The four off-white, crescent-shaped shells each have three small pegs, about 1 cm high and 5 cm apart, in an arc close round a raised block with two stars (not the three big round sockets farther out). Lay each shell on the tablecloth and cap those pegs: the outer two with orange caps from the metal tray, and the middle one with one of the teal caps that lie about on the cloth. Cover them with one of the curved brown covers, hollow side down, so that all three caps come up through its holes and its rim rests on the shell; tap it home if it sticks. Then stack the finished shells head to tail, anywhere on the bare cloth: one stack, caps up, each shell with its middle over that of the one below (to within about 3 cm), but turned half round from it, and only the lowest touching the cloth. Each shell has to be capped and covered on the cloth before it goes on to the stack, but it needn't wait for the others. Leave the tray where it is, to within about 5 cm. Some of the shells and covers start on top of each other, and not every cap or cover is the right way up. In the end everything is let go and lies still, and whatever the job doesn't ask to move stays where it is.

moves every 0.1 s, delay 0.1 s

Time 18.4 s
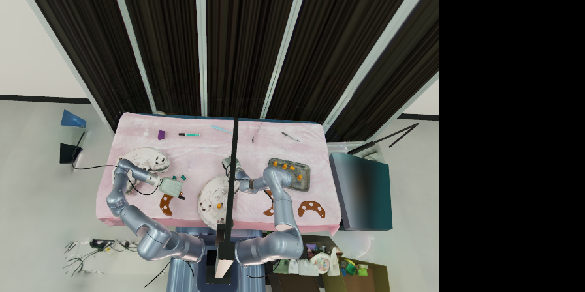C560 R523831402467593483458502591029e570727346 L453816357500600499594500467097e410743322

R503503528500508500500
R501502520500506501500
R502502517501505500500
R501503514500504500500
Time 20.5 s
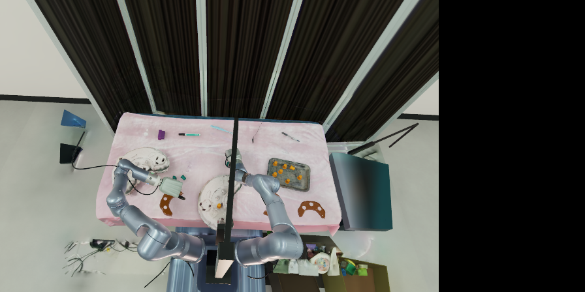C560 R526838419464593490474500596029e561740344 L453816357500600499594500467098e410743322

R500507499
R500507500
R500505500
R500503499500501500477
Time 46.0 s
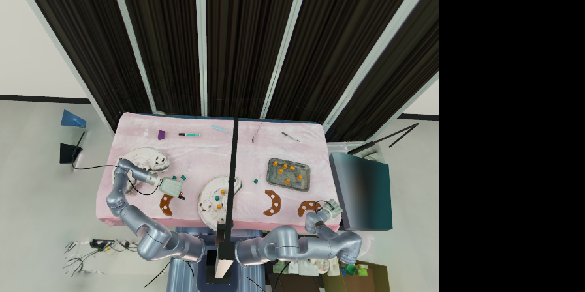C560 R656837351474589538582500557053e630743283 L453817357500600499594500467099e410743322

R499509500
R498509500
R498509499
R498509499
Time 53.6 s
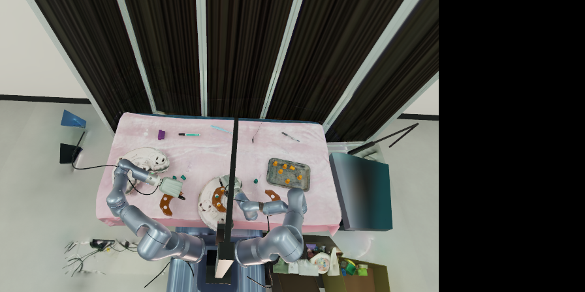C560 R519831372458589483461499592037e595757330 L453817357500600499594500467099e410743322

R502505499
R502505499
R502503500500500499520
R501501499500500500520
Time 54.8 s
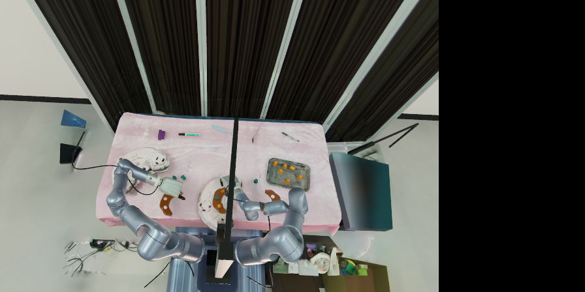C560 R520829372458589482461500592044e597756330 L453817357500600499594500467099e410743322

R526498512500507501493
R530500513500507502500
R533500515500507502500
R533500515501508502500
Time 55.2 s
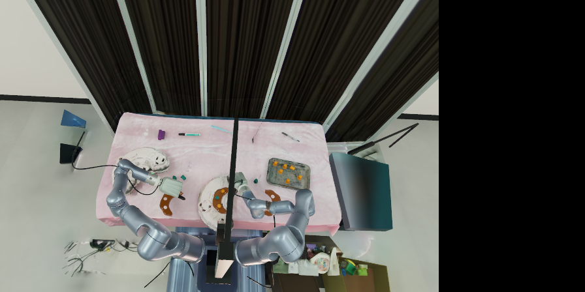C560 R530828376455588485468499595034e603754327 L453817357500600499594500467099e410743322

R533500516501508502500
R533501515500507502500
R534500516501508501500
R534500515501508501500
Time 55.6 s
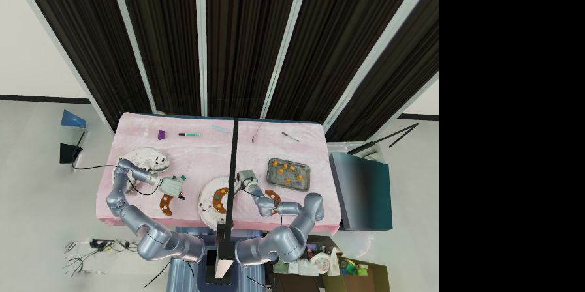C560 R543829381451586491479498598034e610751322 L453817357500600499594500467099e410742322

R533500515500507502500e513490493 L500499500501500500500
R534501515500507502500e512489494 L501497500
R535501515501507501500 L509498500504498501500
R534502514500508501500 L519500499507497501500
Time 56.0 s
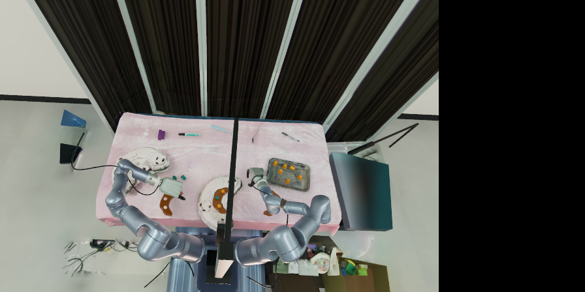C560 R556829386447585496489498599034e615748319 L455816357500600501594500467099e409742320

R534500515500508501500 L525503498510496502500
R534500515500508501500 L529504498511495503500
R534501514500508502500 L531504498512494503500
R534501514501507502500 L531504499512494503500
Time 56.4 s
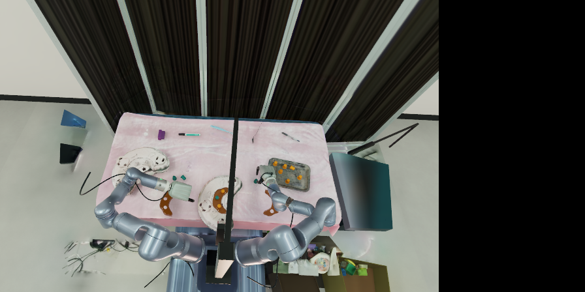C560 R569830392445584502500498600034e619746316 L466817355497599514596507472099e403741310

R534501514501507501500 L532504497511495503500
R534500515500508501500 L532504498511495503500
R534500515500508502500 L531504498510496503500
R534500514500508502500 L531504498509497503500
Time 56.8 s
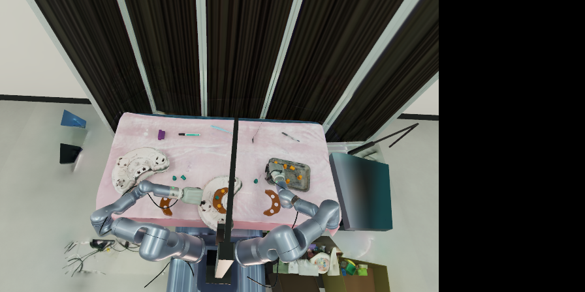C560 R582830397443582508511498599034e621745313 L480819354492595529597514481099e401742305

R534500513500507502500 L530503498509498502500
R533500514500507502500 L530501498509498502500
R535501514500508501500 L527501499507498502500
R534500514500508502500 L526500500508500502500
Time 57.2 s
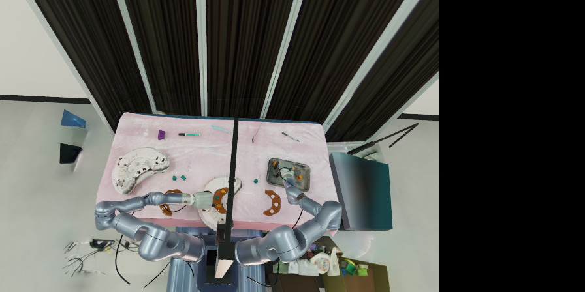C560 R595831402442581513521499598034e622744312 L492821352487592536598519488099e404739314

R532499515501508502500 L525500500507500502500
R532499515501507502500 L523500500506499502500
R531500514500507502500e496497508 L526503497503498501500
R531500514500508502500e495497510 L529504494503498501500
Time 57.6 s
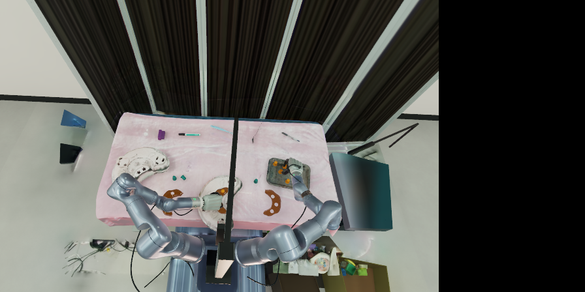C560 R609831407442579520532499595034e621744313 L502821352485587546597522490099e421728336

R531500513500506501500 L530503494503498502500e546511524
R527501511500506501500 L528503494502498502500e544510519
R519501508500505501500 L522502496502499501500
R513501507500503501500 L517503496502499500500
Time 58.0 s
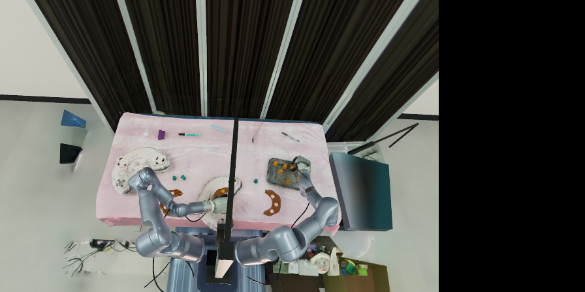C560 R621832412443578526540499592034e619744316 L514822350481585550597525493099e437732344

R512502505500503501500 L514503498502499501500
R510502505 L513502498502499501500
R508502504500502501500 L511501498
R506502503 L509501498
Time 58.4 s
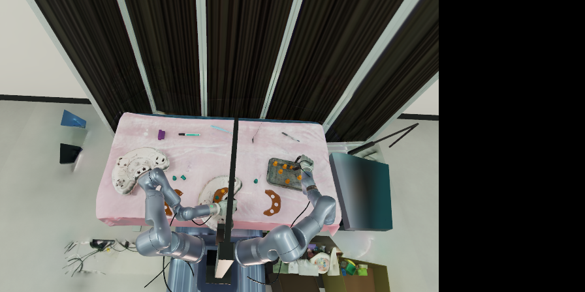C560 R625832414443577528544500590034e618745318 L519823349480583552596526495099e445736346

R504504502 L505503499
R501505501 L503506500
R500505501 L502507499
R501506501 L501507498
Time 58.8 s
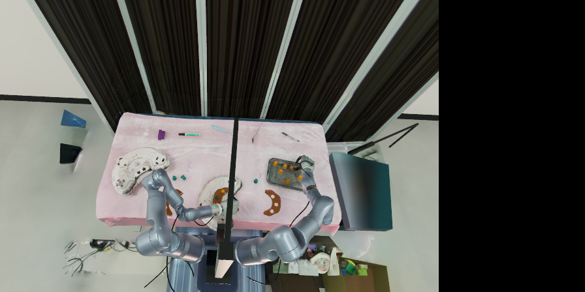C560 R626834414443577528544500590033e616747318 L521825350480583553596526496100e447738346

R502504501 L500504498
L500502498
L500501498
hold
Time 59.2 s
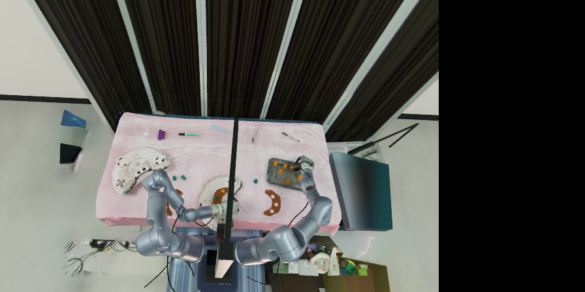C560 R627836415443577528544500590033e615750318 L521826349480583552596526496100e447740345

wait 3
R500507500 L500508499
R501515500 L500516499
R500519499 L499519499
R500520498 L500519499
R500513498500499500478 L500512499501500500491
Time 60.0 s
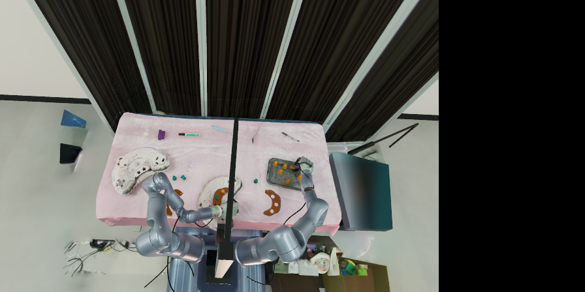C560 R627840415443577529544499590033e612755318 L521833349480583552596526496100e447744344

R498507497499499500478 L500505499501500500491
R499503498499500501495 L501502500500500500490
R499502499 L500503502500500500494
R499502499 L500502500500500500491
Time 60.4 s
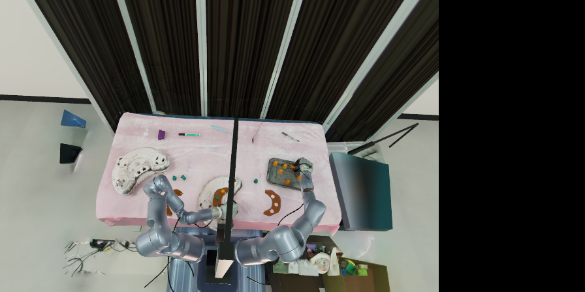C560 R627842415442576529544500590016e609758318 L521835349480583553596526496089e447746343

R499502498 L500500500500500500493
R499502499 L501500500500500500484
R499502499 L500500500500500500484
R499502498 L500497500500500500485
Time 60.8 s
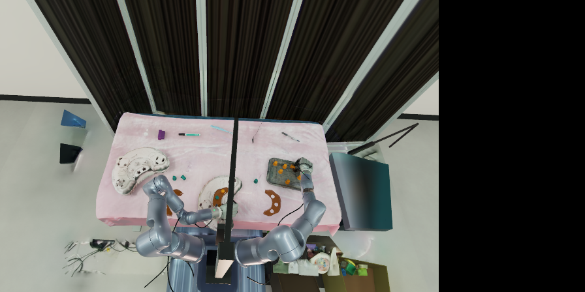C560 R627842415442576529544500590016e609758318 L521835349480583553596526496085e447747343

R499502498 L501495500
R499502498 L500491500500500500486
R499502498 L501488502501500500487
R499502498 L501489504501500500487
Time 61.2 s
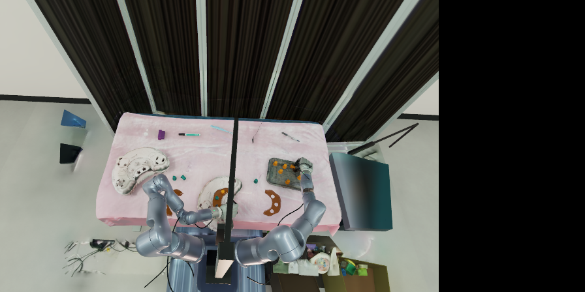C560 R627842415442576529544500590016e609758318 L521833348480583552596527495083e447745343

R499502499 L501490503
R499502499 L501491502
R499502498 L501491502
R499502498 L501490503
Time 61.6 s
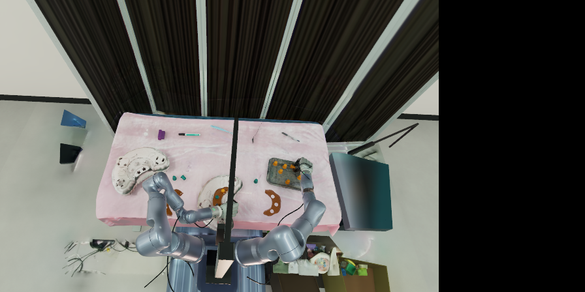C560 R627842415442576529544500590016e609758318 L521830348480583552596527495083e447742345

R499502498 L501492503
R499502498 L501496503
R499502499 L501498503
R499502499 L501498502
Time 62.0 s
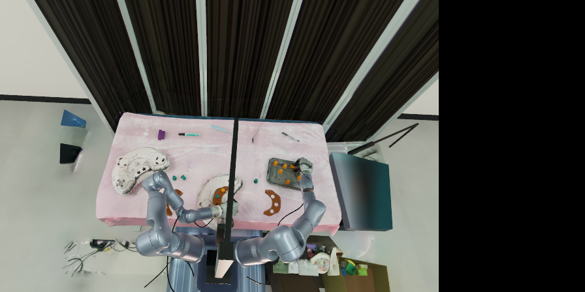C560 R627842415442576529544500590016e609758318 L521829348480583552596527495083e447741345

R499502499 L501498502
R499502498 L501498503
R499502498 L501498502
R499502499
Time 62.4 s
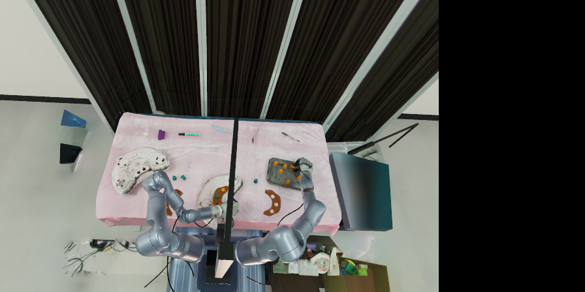C560 R627842415442576529544500590016e609758318 L521828349480583552596527495083e447741345

R499502499
R499502498
R499502498
R499502499
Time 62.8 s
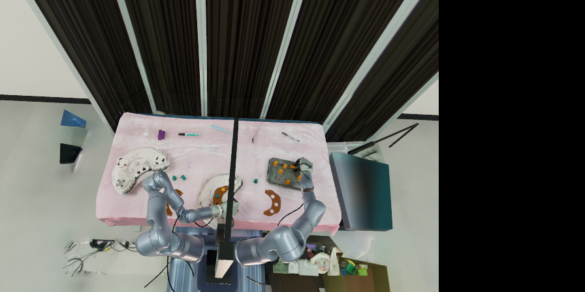C560 R627842415442576529544500590016e609758318 L521828349480583553596527495083e447741345

R499502499
R499502498
R499487498
R499473499
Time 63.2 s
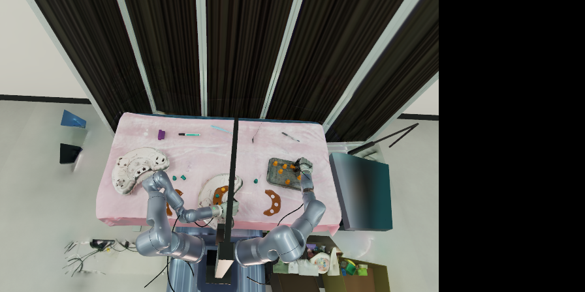C560 R626842415442576528544500590016e610757318 L521828349480583553596527495083e447741345

R501467497501498495500
R497467497503496491500
R488480492504493488500
R486488490505492485500
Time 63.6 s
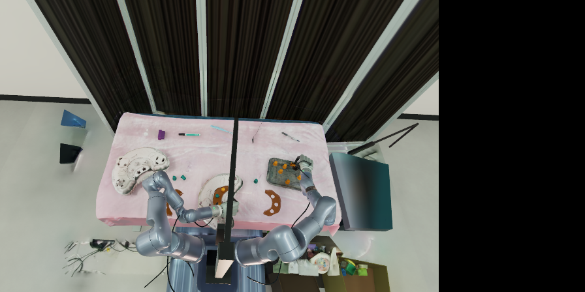C560 R624831413447581526539496592016e618746316 L521828349480583553596527495083e447741345

R484494488505491485500
R483496489505491485500
R483500488504491484500 L500497501
R481500488505491484500 L500494501
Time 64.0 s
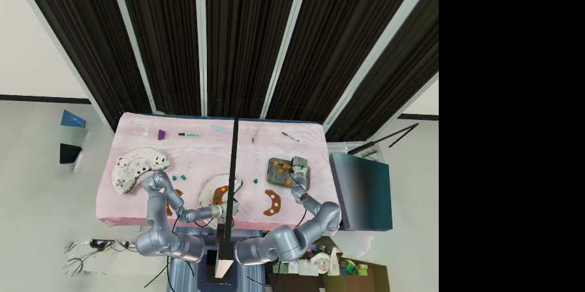C560 R617830408463590525523483596016e621747312 L521828349480583553596527495083e447740345

R481500489505491485500 L500495511500498500490
R482501488504491485500e496509499 L499498519501497500490
R482500488505491485500 L499500529501496500490
R482500489505491485500 L500502531500495500490
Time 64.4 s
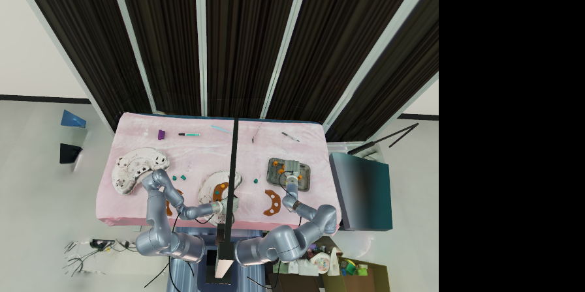C560 R609830403481595526505474597016e619752310 L521826354478582552596526499083e447738346

R481500489505491485500 L499501534501495500490
R482500488505491485500 L499502533500496500490
R481501488505491485500 L499502533500496501490
R482501488504491485500 L500502533501495501490
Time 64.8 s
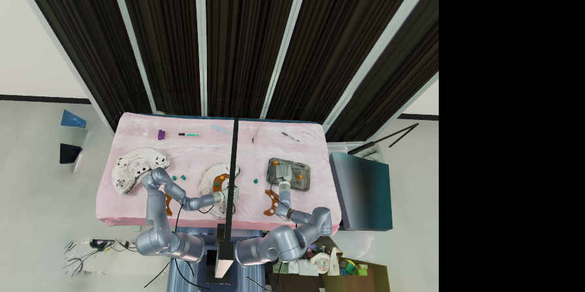C560 R602831399499595531485470594016e617757309 L521827368475582551596526506083e447736347

R482500488504491485500 L500502532501495500490
R483500488505491485500 L500503532500495500490
R482501488505491485500 L501503531500496500490
R483501488505491485500 L501502531500496500490
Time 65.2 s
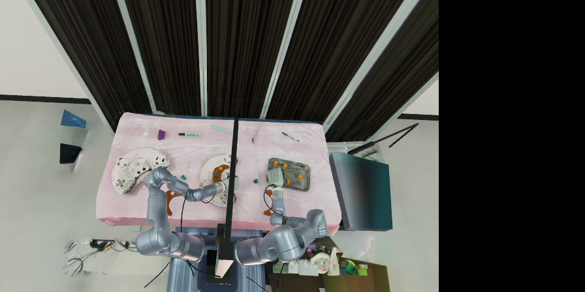C560 R594832394517591537465470589016e613762308 L521827383470581550595527513083e450735347

R483500489505491485500 L500502531500496500490e511499502
R484500489505491485500 L501502532500495500490e513500501
R483500488504491486500 L501503532501496501490
R483501488504491485500 L501504530500496500490
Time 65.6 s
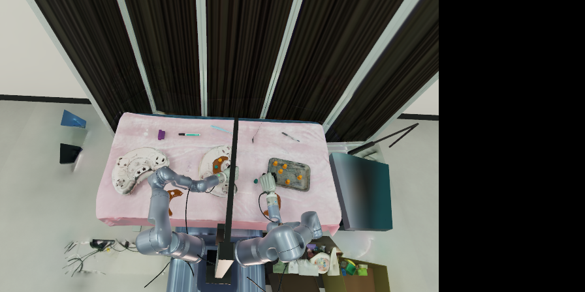C560 R586832389531583546447476581016e609766307 L521828397467581549594527520083e453735347

R483501488505491485500 L500503530500496500490
R483501488505491485500 L500503531500496500490
R483501488504491485500 L501503531500496500490
R483500489504491486500 L501504528500496500490
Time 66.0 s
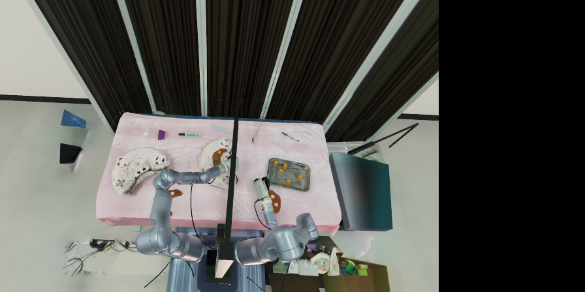C560 R579833384542572555431486571016e606770307 L521828411464580547593526527083e457739346

R490500494503495492500 L502503515
R490502493503495491500 L502507507499499500490
R489503491504493488500 L501509506
R490503493502494492500 L499507504
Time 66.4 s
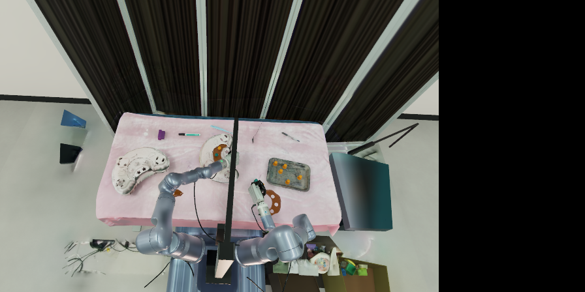C560 R573834380548562562423495564016e603772306 L522829418462580546592526530083e461745345

R496505497502497495500 L499511500
R497508498502498496500 L499514499
R497507498501499497500 L498513498
R499505499 L499508498
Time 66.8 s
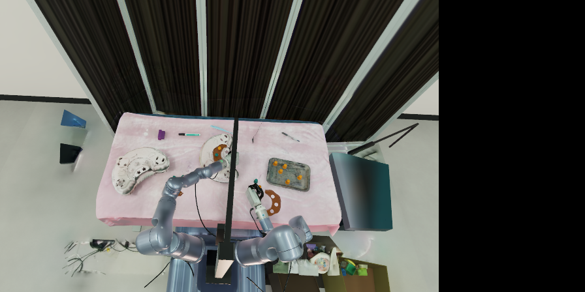C560 R570837379549557566420500560016e601775305 L522833419462580546592526530083e462750342

R501506500 L499505498
R501506500 L499505498
R501506500 L499504499
R502507500 L499503499
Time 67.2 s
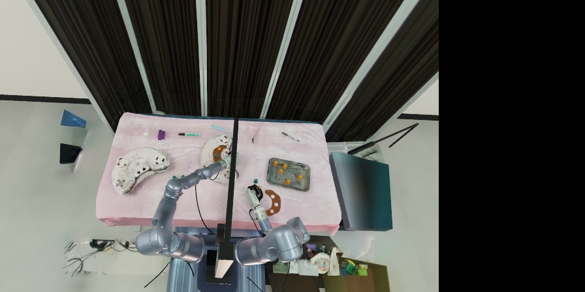C560 R570839378550556566420500560016e598776304 L522834419462580546592526530083e463753341

R502507501 L499503498
R501503501 L499503499
L499503499
L499502499
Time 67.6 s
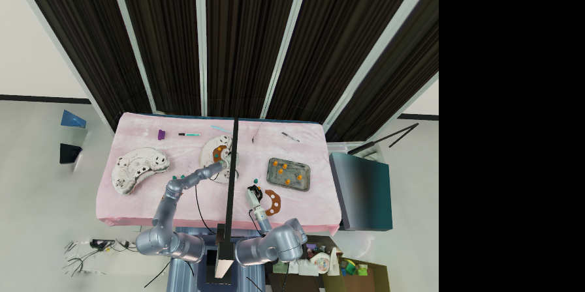C560 R570841378550556566420501560016e596778303 L522835419462580546592526530083e463753340

L499501498
hold
hold
hold
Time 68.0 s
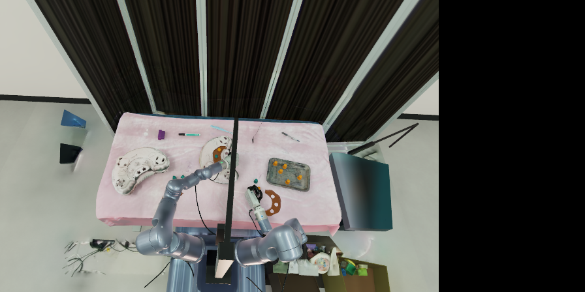C560 R570841378550556566420501560016e596778303 L522835419462580546592526530083e463753341

hold
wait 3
R500500500500499500527 L500500501500499500525
R500500500500499500527 L500500501500499500525
R500499500500500500513 L500499500500500501514
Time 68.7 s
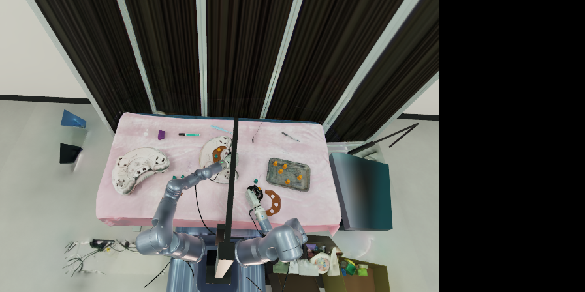C560 R570841378549556566419500559026e597778303 L522835419462581545592526531091e463753341

L501499500500500500505
R500488500498500502500 L501485501
R501476501495500503500 L499473499
R501480502490500507500 L491473502502498500500
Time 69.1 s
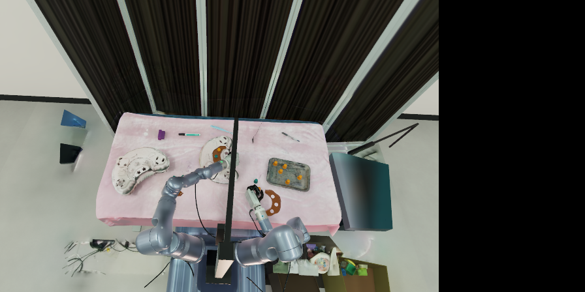C560 R570838378549558565419501559032e600775305 L522832418463582544592526530097e462748343

R501490501486500510500 L485483501502495499500
R501495501485499510500 L476493495500492496494
R502496501485499510500 L468494494500489493494
R502496502485499509500 L460496494500487492500
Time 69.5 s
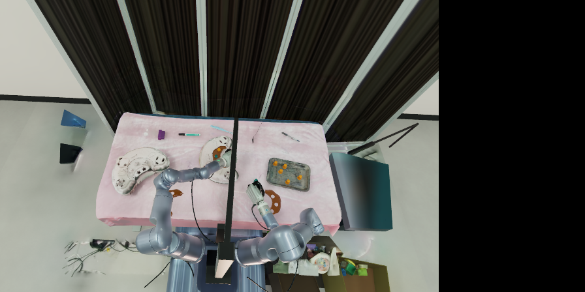C560 R570834378538576553419500558032e611762311 L516825417463583543590521537097e456738347

R501497501485499509500 L461496494500487492500
R501497501485499509500 L462496493500487492500
R501498501485499509500 L462496493500487492500
R501498502485499509500 L462497492500487493500e475498493
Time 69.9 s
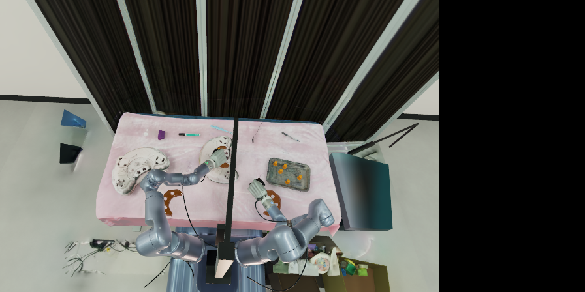C560 R570833378525590534418501558032e617749317 L502823414467587536584510553097e443738345

R501498502485499509500 L462497492500487493500e477498492
R501498502485499509500 L462497492500487493500
R501498502486498508500 L461497492500487492500
R502498502486498507500 L463497492500487492500
